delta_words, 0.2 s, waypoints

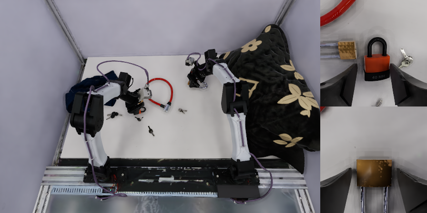R 160 943 721, -63 72 29, 42 1 91, 78. L -168 935 533, 49 87 8, 19 -2 -98, 55. Camera 965, -4 87 50, 100 4 0

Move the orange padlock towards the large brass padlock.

R right 1 down 6 near 2 tipaway 0 close 1 L right 2 down 12 near 3 tipleft 1
